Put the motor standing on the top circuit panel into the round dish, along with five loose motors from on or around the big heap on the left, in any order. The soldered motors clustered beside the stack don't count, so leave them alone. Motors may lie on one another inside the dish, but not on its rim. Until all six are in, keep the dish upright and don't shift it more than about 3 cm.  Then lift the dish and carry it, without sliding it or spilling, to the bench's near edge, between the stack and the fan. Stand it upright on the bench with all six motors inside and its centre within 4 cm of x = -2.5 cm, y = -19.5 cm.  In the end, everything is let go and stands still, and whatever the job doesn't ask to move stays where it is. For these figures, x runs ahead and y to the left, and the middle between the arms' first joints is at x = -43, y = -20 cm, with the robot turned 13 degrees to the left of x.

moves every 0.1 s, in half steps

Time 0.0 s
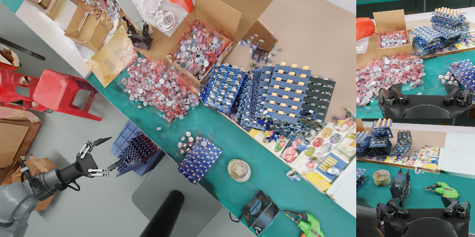C577 R542627128531560574591503459090e463558004 L420626236566557549558503418089e328586122

L501502502e498498504
L506506501497502500500e487496517
L511512502493506498500e476490535
L515520504490508497500e466482552
L515530507486508498500e458476568
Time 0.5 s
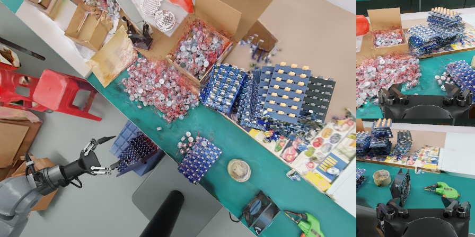C577 R542627128531560574591503459090e463558004 L424628237570558543554497416089e323583131

L516536505484508499500e456468585
L514544509481508501500e455460598
L513552511478508504500e458454612
L506560515476506508500e465446625
L499564518474504512500e475438632
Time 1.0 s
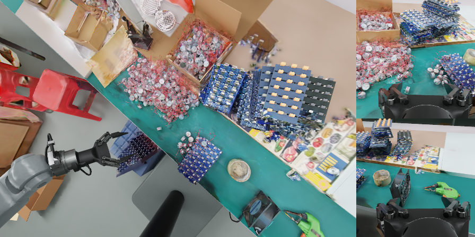C577 R542627128531560574591503459090e463558004 L428639240571565527549482415089e313572159

L491568524475504516500e487430638
L482572530477500519500e503424642
L476572538478498524500e517422641
L468570544481496529500e532420638
L461562556485492531500e547420632
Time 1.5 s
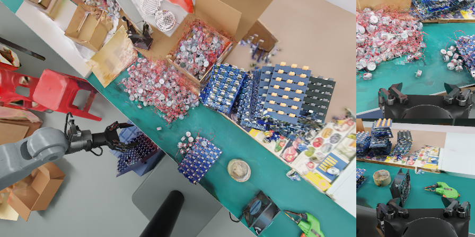C577 R542627128531560574591503459090e463558004 L424656248557581513555475420089e317552194

L459556560486492532500e560422622
L459548565492492533500e571426614
L460534574496490532500e578428599
L465526570500490530500e581436587
L465514578504490529500e580442572
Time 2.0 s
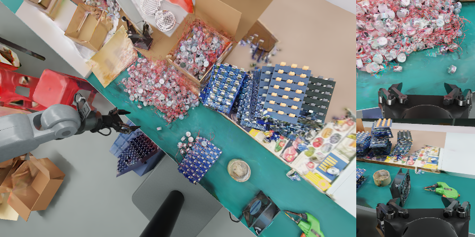C577 R542627128531560574591503459090e463558004 L415665265531594512567487427089e335534220

L474508569503492525500e577450558
L479502560504494522500e569460546
L482500550506494518500e558468535
L487500537504496512500e542476524
L491500522503498508500e525488514
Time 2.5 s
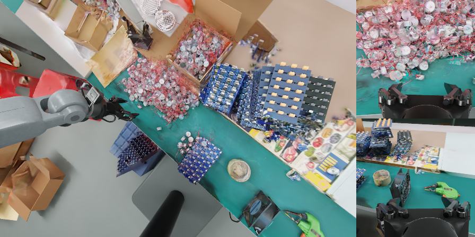C577 R542627128531560574591503459090e463558004 L411665277516597516572500430089e349525230

L493502510e509496506
L496502501
hold
hold
hold
L500508503500500500460
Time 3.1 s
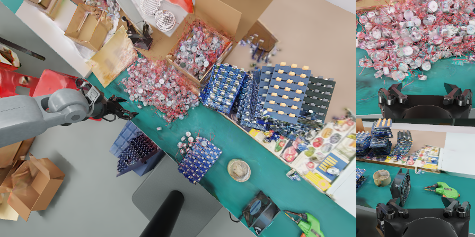C577 R542627128531560574591503459090e463558004 L410665278515597517572501431084e351525231

L501514502500500500460
L502516503498500501460
L505514504500500500477e536486516
L505512506500500500489e536486516
L497514502
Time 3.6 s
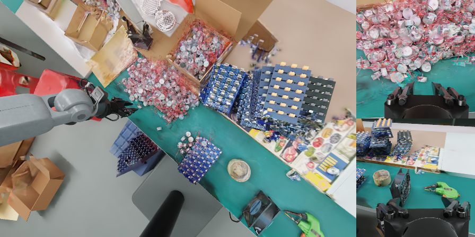C577 R542627128531560574591503459090e463558004 L411668279515597517572501431038e357524234

L498516504
L502516503
L506524505e532504514
L508532507e540508518
L502534506
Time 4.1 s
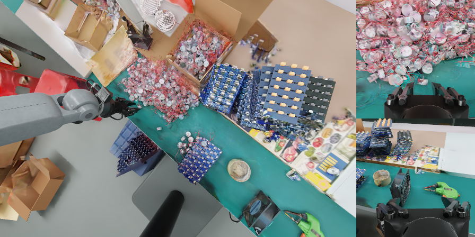C577 R542627128531560574591503459090e463558004 L412674280515597517572501431038e363525237

L501530504
L505520504
L505514504
L505506504500500497474
L504502502500500497474
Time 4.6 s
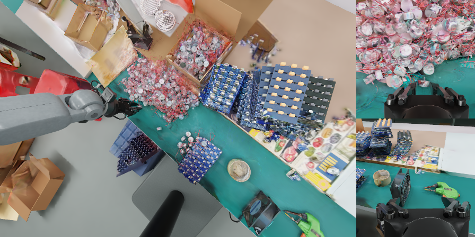C577 R542627128531560574591503459090e463558004 L412678280515597517572501431027e366528238

L502500499500500500483
L502500499500500500489
L503500500500500500489
L503500500500500500489
L499484496
L495470494
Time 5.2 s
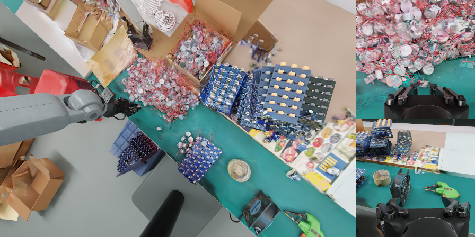C577 R542627128531560574591503459090e463558004 L412677280515597517572501431024e365527238

L495446496
L498432497
L503454500
L503486500e502486499
L495502496e508492501
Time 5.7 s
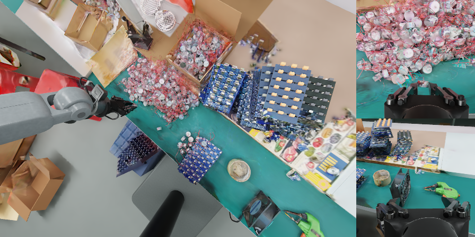C577 R542627128531560574591503459090e463558004 L411667280515597517572501431024e359521235

hold
hold
hold
L526476488
L548452475
L564450468
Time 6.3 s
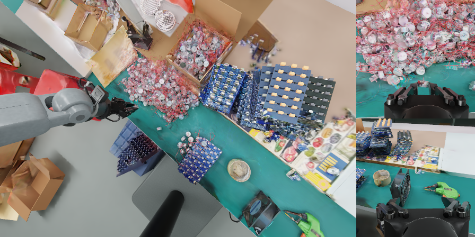C577 R542627128531560574591503459090e463558004 L417662277515597517573501431024e361518234

L564462465e535464504
L563476464e552468509
L560484466
L560494463
L563500461498500501490
